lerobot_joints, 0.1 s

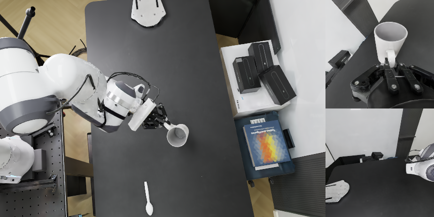R joints 13 43 2 -120 -121 135 13, 608 53 136, 69 -44 -58, -72 -55 -43, 18. Camera 550 -195 1247, 5 28 -96, 99 -17 0
{"j1.pos": 13.4, "j2.pos": 43.1, "j3.pos": 1.8, "j4.pos": -119.9, "j5.pos": -120.9, "j6.pos": 135.4, "j7.pos": 13.2, "grip.pos": 20}

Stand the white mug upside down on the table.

{"j1.pos": 13.1, "j2.pos": 41.2, "j3.pos": 2.3, "j4.pos": -121.9, "j5.pos": -116.8, "j6.pos": 129.2, "j7.pos": 24.3, "grip.pos": 0}
